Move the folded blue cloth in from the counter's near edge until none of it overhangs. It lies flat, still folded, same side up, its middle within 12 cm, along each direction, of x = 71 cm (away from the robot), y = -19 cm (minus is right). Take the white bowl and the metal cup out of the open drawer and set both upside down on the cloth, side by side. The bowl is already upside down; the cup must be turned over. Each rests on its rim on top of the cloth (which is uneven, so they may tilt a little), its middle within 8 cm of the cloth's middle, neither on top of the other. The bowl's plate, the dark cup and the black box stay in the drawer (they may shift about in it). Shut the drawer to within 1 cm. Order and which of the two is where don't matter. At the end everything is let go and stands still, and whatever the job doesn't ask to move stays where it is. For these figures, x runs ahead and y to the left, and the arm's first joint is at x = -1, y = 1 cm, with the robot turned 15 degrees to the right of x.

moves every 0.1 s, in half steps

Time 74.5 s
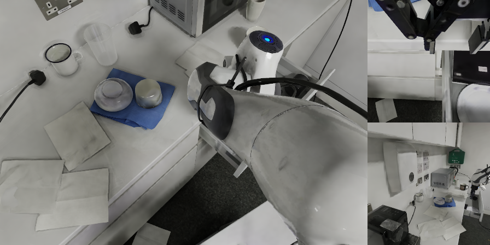C563 R528674343486599505433494426052e528556234

R582518481513504506500
R582518481513504506500
R583518483513504506500
R585520482513504506500
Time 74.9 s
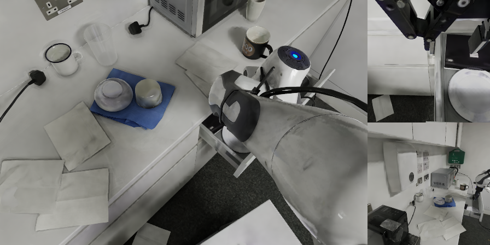C563 R541679339484599507432494427052e530556233

R588520483513504506500
R588520485515504505500
R589522487514504503494
R591526488513504502494
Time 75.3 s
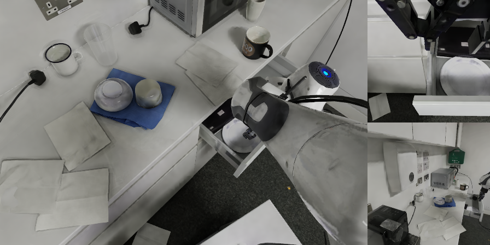C563 R554682335482598510431495428049e532556233

R592530490511504502500
R595532491511504500500
R597532491511504500500
R597532493510504498500
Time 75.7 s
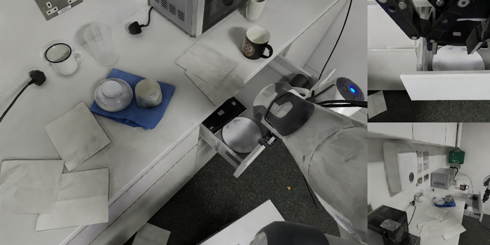C563 R566687330480597513430495428046e534557235

R588548496510504498500
R579562501510504498500
R570574507508504497500
R557558511505502496500
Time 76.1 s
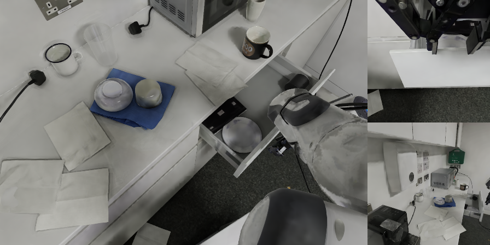C563 R575695327478596515429495429046e535559241

R543556519504502494500
R530550525506502494500
R523548528506502494500
R521546524506502494500
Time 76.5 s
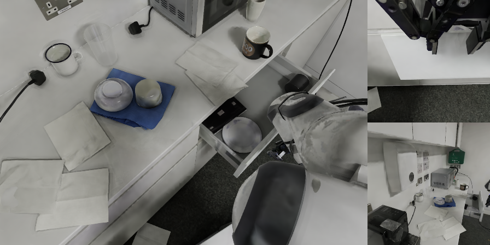C563 R577703327479597515429496429046e535561249

R521540524504502494500
R523532523505502496500
R523526523505502496500
R525522523507502495500
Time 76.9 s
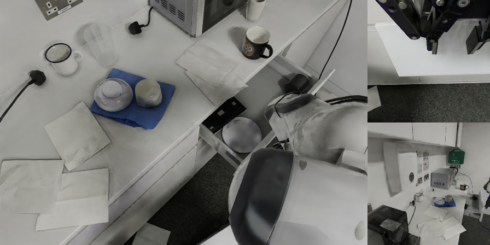C563 R577708327478597515430495429046e535564253

R525516523507502495500
R523516522507502495500
R523516522507502495500
R521514522506502494500
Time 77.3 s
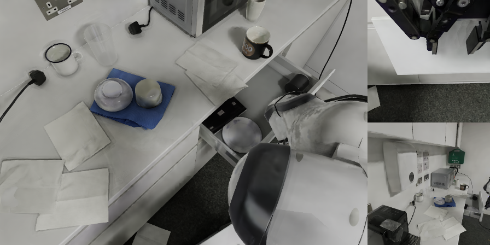C563 R577710327478596515430495429046e536565255

R522510520506502494500
R522506520506502494500
R522502520507502495500
R522500520507504495500
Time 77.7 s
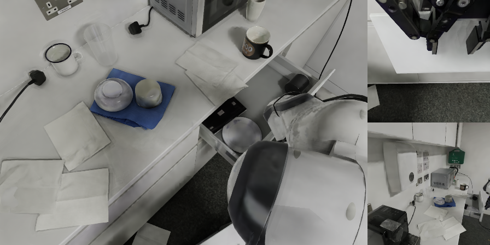C563 R577711328479597515430496429046e536565256

R522500520507504495500
R516502515
R510504511
R505502507
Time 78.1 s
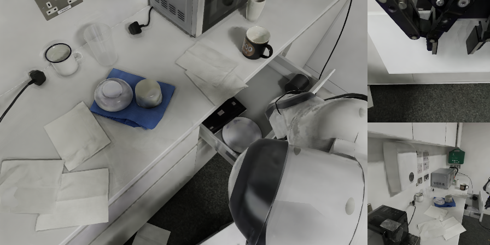C563 R579711330481596518429499430046e536566257

hold
hold
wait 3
R489498506501500502500
R482498515504500505500
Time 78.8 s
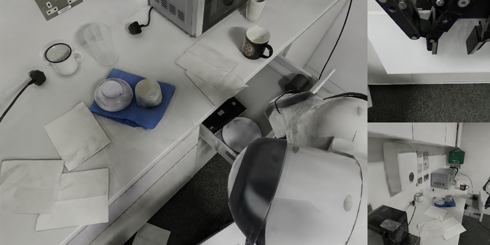C563 R579711331481596518429499430046e536566258

R475498524505500507500
R472498527505498507500
R465500534508498510500
R457502541512498515500
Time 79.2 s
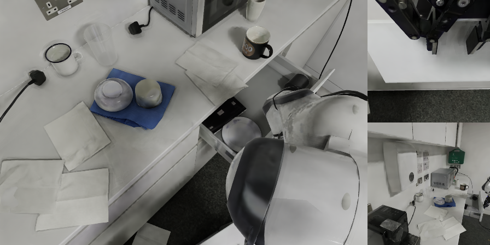C563 R576711334478595522429500430046e536567258

R442502557515500518500
R426500571516498520500
R417500581516498522500
R409500588517496524500
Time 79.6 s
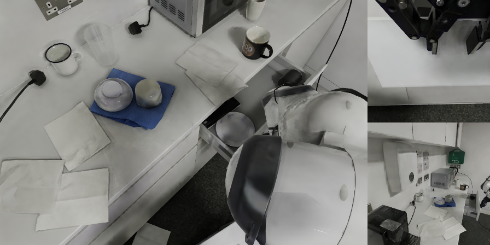C563 R568712342473592530428501431046e536568260

R407500589517496524500
R408500586517496524500
R410500586515496524500
R411500583515496524500
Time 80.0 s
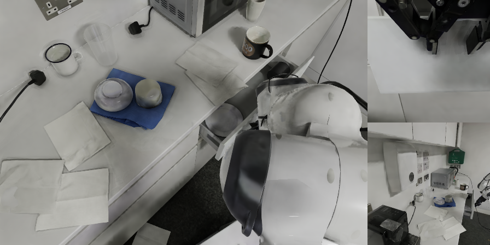C563 R557712353465586537428501431046e535571264

R413500582517496524500
R413500582517496524500
R413500582517496524500
R415500582516494522500
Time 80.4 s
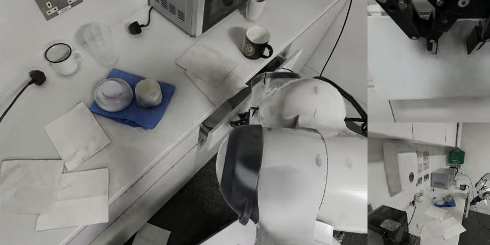C563 R548712362459580544428500431046e535574268

R425500570512494517500
R436500559509494512500
R444498550505496509500
R450498545503496508500
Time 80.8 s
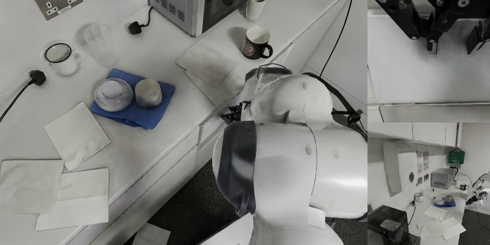C563 R540713371455576547428500430046e534577272

R462498535502496506500
R471498525
R476498517
R481498513
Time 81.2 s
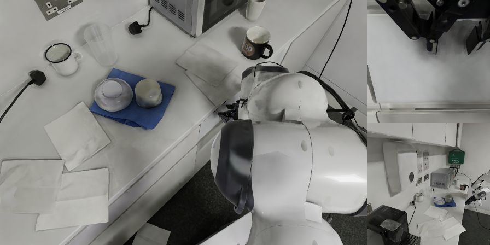C563 R537713373454575547429500429046e534578273

R499492496
R516486479
R528468465499500504516
R542450451499500503516
R546428439499498503535
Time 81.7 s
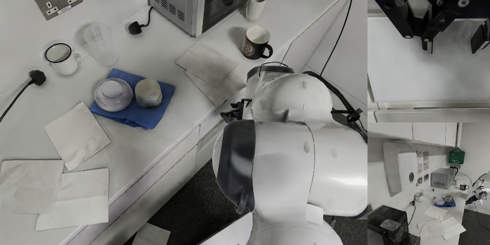C563 R541711373453574548428500430061e534577272

R544412427499498503526
R529424432497496503522
R514442438497496503513
R502466446494496502500
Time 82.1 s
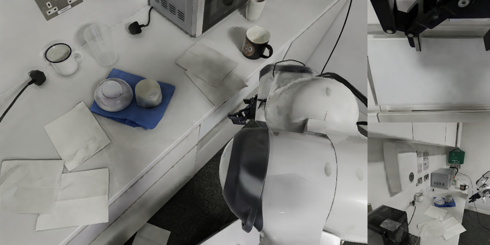C563 R546702369453573549428501431087e535571265

R496482453494496502500
R496490459494496502500
R497492461494496502500
R498490465494496502500
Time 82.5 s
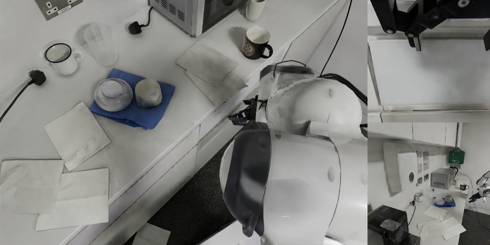C563 R546701368453573549428501431087e535571264

R498490465494496502500
R500488470
R501490478
R502492487
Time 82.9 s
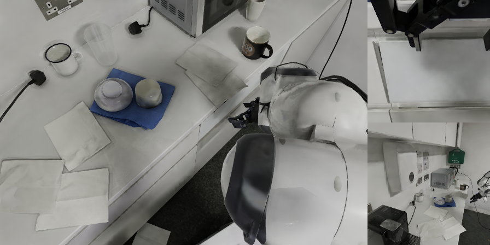C563 R546700364452574547429499429087e535569262

R501498496
hold
R501504504
R501504504
R501504504
R501504504
R501504504
R501504504
R501504504
R501504504
R501504504
R501504504
R501504504
R502502506
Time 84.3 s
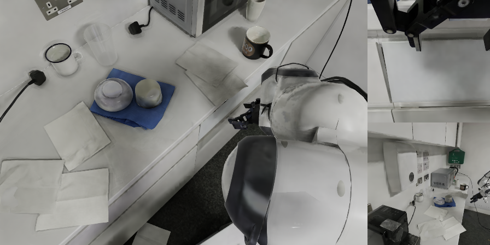C563 R546700363452574546429498429087e535568261

R502502506
R502500506
R501500504
hold
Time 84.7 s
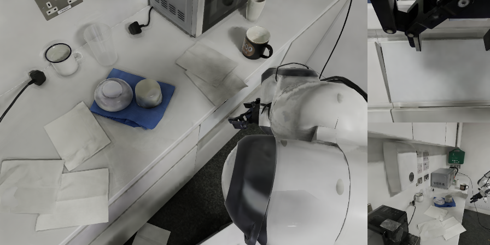C563 R546700363452574546429498429087e535569262

hold
hold
hold
hold
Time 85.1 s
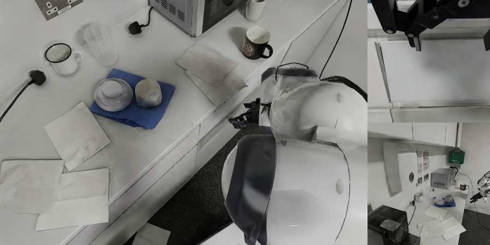C563 R546700364452574546429498429087e535569262

done
